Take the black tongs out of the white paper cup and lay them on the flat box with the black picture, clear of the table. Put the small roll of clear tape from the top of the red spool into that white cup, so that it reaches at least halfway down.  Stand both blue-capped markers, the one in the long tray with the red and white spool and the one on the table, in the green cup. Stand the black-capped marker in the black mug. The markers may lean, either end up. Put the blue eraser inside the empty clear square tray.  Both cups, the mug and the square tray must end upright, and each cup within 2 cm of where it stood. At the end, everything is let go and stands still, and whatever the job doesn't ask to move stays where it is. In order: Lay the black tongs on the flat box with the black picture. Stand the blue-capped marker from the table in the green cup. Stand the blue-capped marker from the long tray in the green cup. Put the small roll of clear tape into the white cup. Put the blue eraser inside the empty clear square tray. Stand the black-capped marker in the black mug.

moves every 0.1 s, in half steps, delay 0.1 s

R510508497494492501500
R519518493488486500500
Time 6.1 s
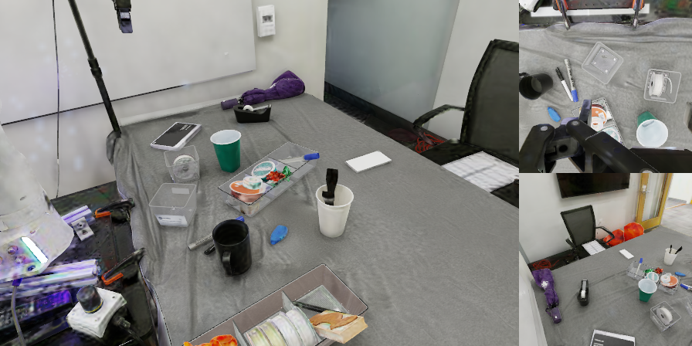C534 R424538441494599487459509591087e337478374

R540536486474470500500
R560552481464458501500
R580568481452446501500
R596576482446436504500
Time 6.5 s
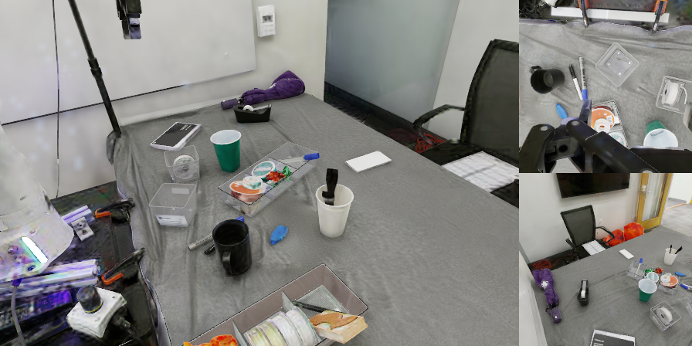C534 R431546436498595468442525578087e344475379

R607582485442430504500
R611582486440428504500
R615582486440428504460
R615582484438428505460
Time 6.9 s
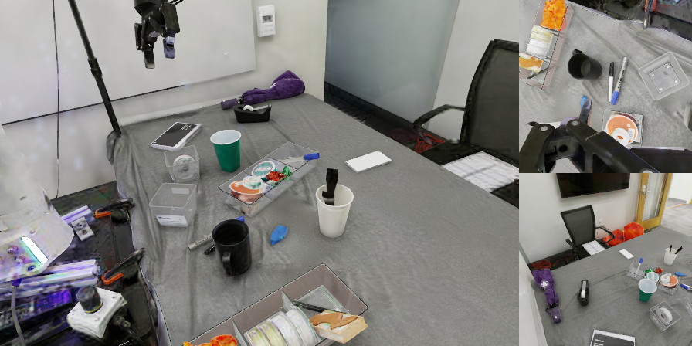C534 R447559432513581443421543543081e357473388

R615584482438428505460
R613586482438426505460
R613588482440426504467
R612588480440426504477
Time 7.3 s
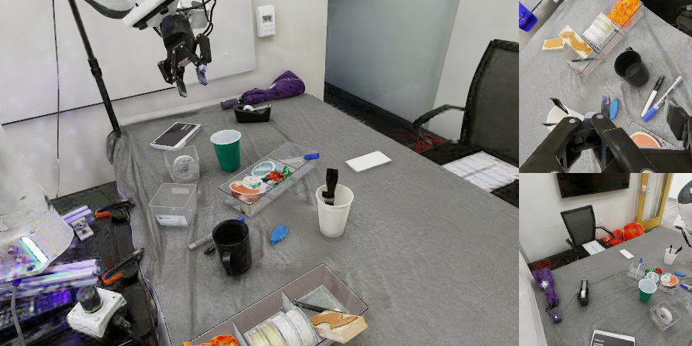C534 R462570428532563429413549503047e369474396

R612588480440428504487
R614588478440428504500
R618592475440430506500
R619594473440430506500
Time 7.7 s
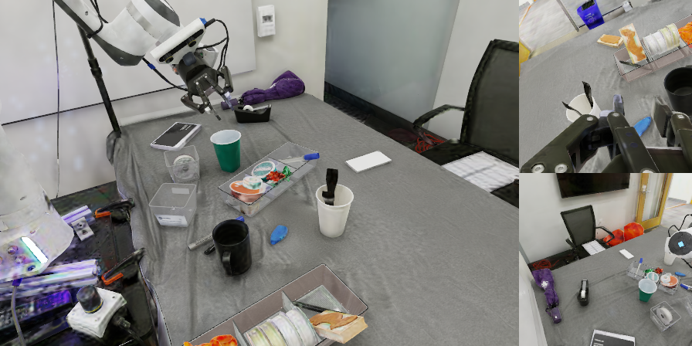C534 R481584424562537431422540452034e384478404

R619596473440432506500
R620598475440432506500
R620602475440432506500
R622604477440432506500
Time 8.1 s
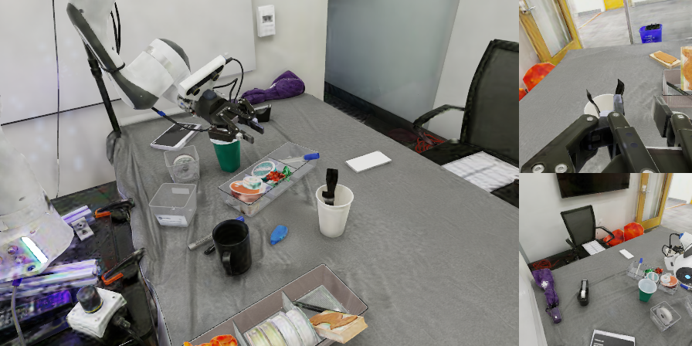C534 R497596420581520445442521421034e397483408

R614602478444438506500
R608598481448444505500
R589580487460456504500
R576562495468468501500
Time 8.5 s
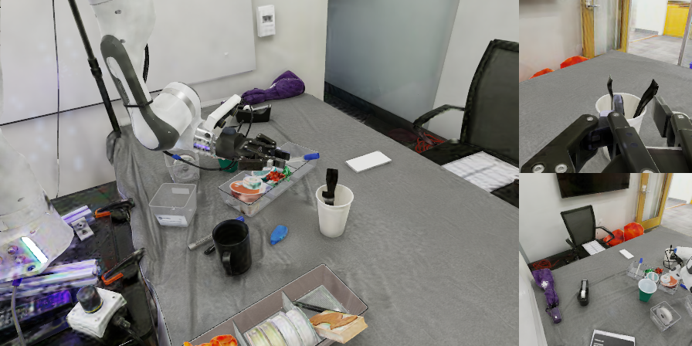C534 R512611415594512468469497405034e410492410

R553536505480480499500
R534514509488490498500
R522500511493494497500
R516492510495496497500
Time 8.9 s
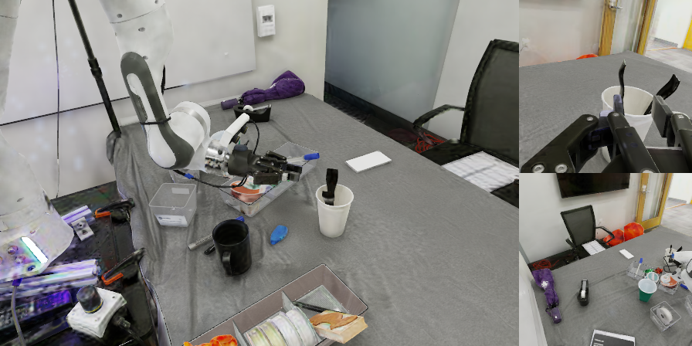C534 R517616415596511474475490404034e416497410

R511490507
R509492505
R508492503
R506496501
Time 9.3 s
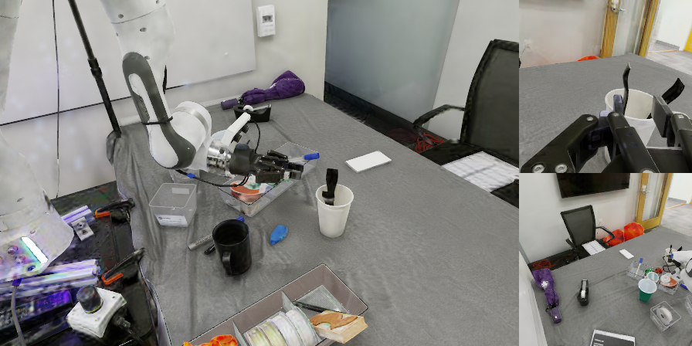C534 R518615416596510475477489403034e416497411

R504498499
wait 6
R516502496
R533502491500496500500
R554506484500494500500
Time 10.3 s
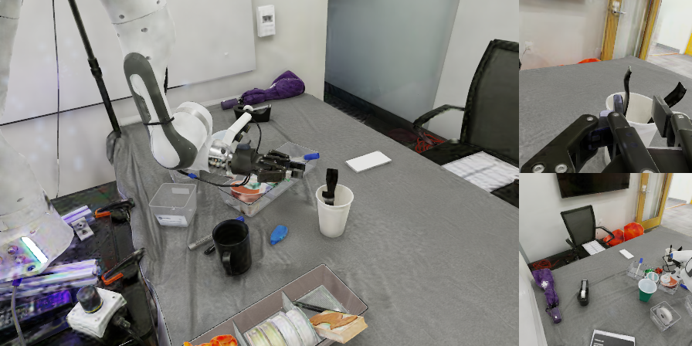C534 R521614415597508477478488403034e418498410

R570512480502494502500
R572518478505496503500
R568520480505498505500
R555520488505500505500
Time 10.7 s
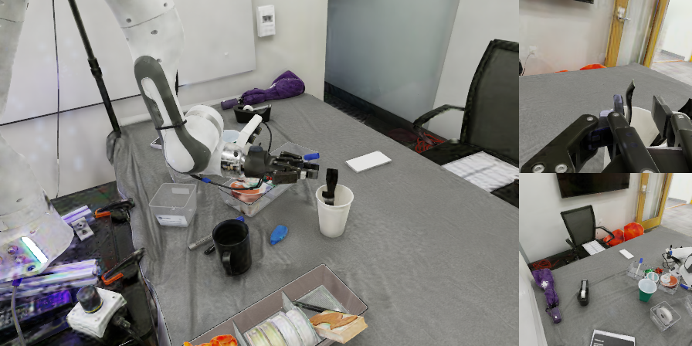C534 R530614412598506479480487403034e420501409

R544518494505500505500
R532516498505500505500
R524514499505500505500
R516512498505500505500
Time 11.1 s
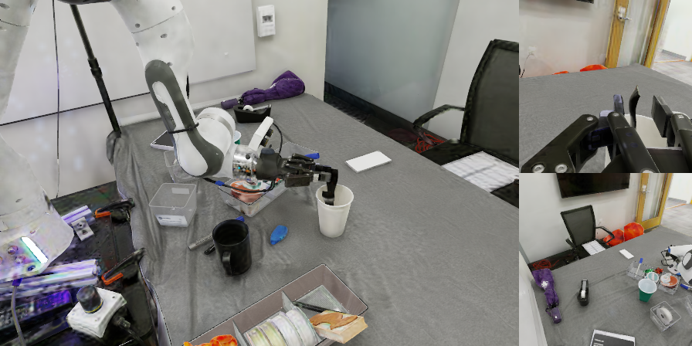C534 R535615412598506479480488403034e423503409

R510512497503500506500
R506510497503500506466
R504510497503500506466
R502508498503500506468
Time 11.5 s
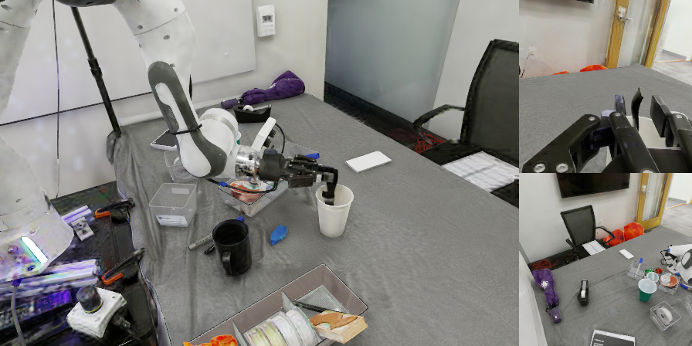C534 R536616412598506479480488403022e423504409

R502508498503500506478
R502506498503500506488
R500504498503500504492
R498504498503500504492
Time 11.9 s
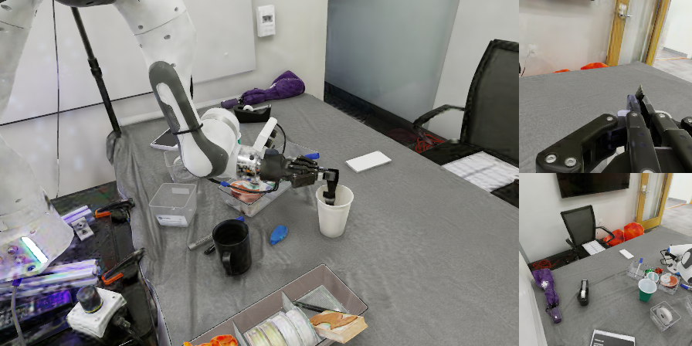C534 R537616411598508479480488403007e423504408

R496504499502500502493
R494504499
R494504499
R494504499
R494504499
R494498499
R494494499
R494494499
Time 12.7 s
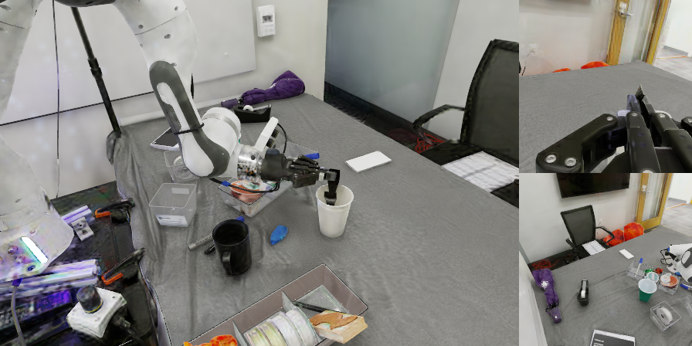C534 R537616411597509479480489403007e423504408

R494494499
R494494501
R494494501
R494494501
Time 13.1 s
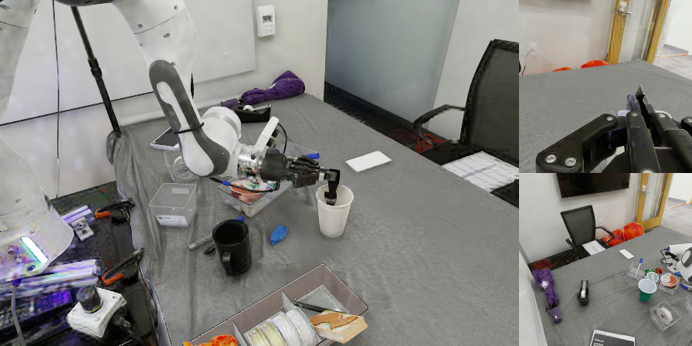C534 R537616411597509479480489403007e423503408

R494494501
R496496501
R498496500
R500496500
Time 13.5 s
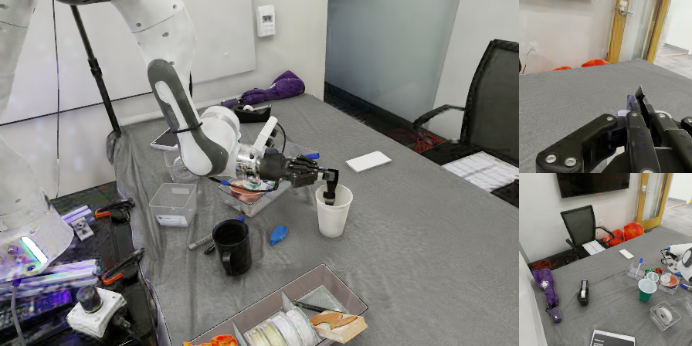C534 R536616411597510479481489403007e423503408

R502496500
R502496500
R502496500
R504476499
R504458497
R507420493
R507388491
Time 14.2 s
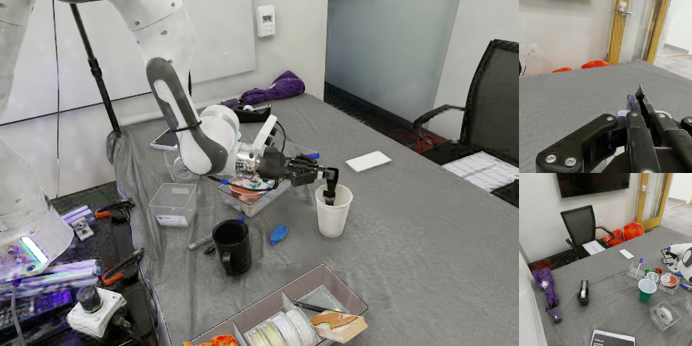C534 R536613411597509479480490402007e420500407

R508364487
R506348483
R498344486497502505493
R493346491501504506493
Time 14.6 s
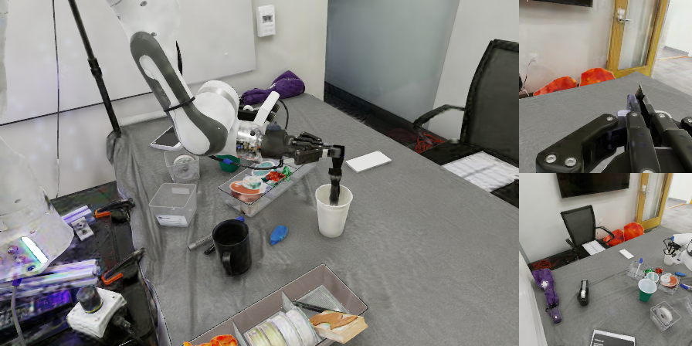C534 R539591410597509480480492402007e410490401

R480368501505508509493
R473388508510514513493
R450418531516518516493
R431438556523522519493
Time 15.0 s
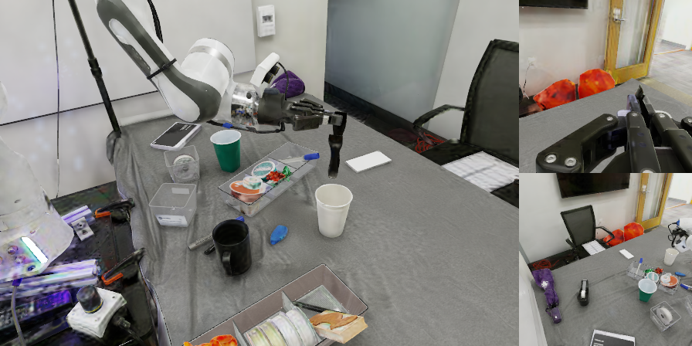C534 R535575411595516474474498403007e397481398

R401456589529526522493
R380468612534530526493
R366476622536530527493
R360480625538532529493
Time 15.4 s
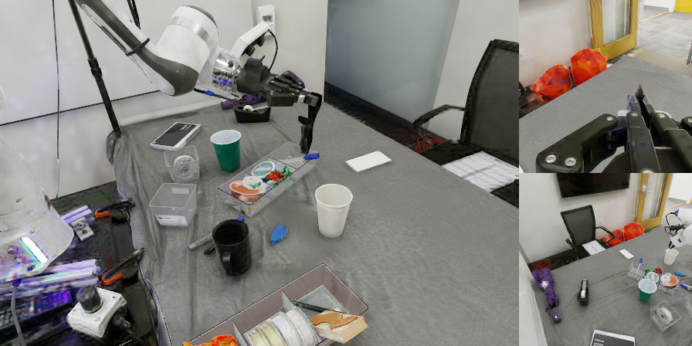C534 R518572428588534465459513410007e386477397

R359484619536532529493
R361486617536534527493
R363492616536532527493
R365494620536532527493
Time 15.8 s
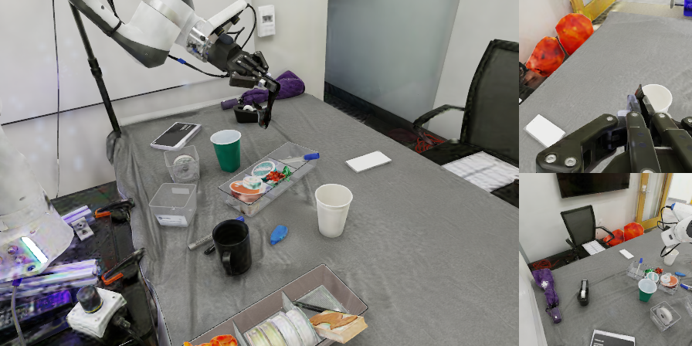C534 R499571444577551461445523420007e378475398

R368494624536532529493
R373492629536532529493
R373492633538532529493
R372494637538534529493
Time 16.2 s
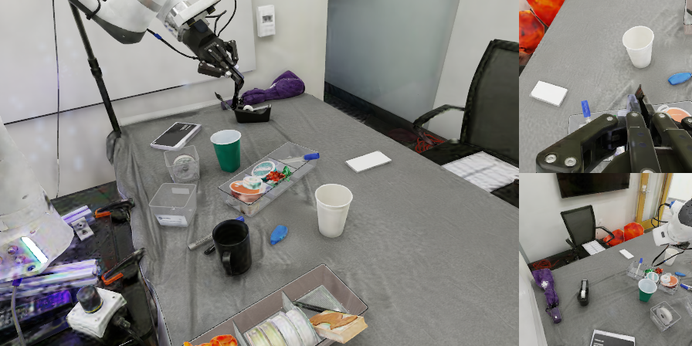C534 R475571464561570463428530438007e373474399

R370494640540534529493
R369498644540536529493
R369502646541536531493
R370506650541536531493
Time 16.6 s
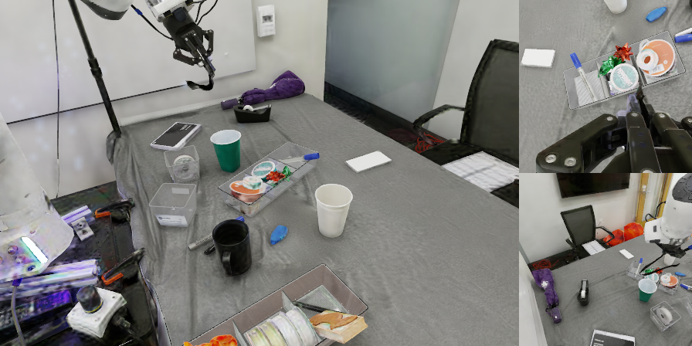C534 R455570482546584471415532458007e372474401

R368514652541534533493
R368520652541534533493
R368536652539534533493
R370548654541534533493
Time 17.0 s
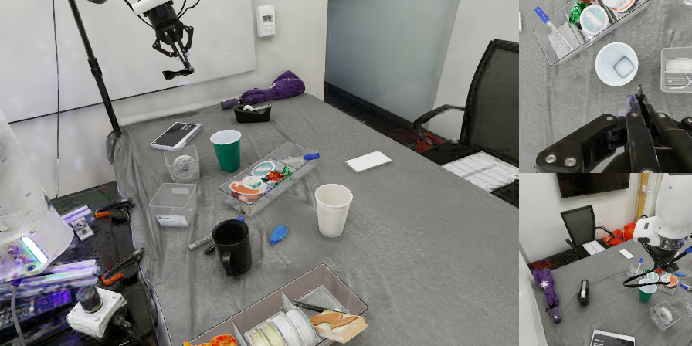C534 R437572498532593481407528476007e372475405

R378574651541530531493
R385594644538528529493
R406626620532524526493
R421652600525520523493
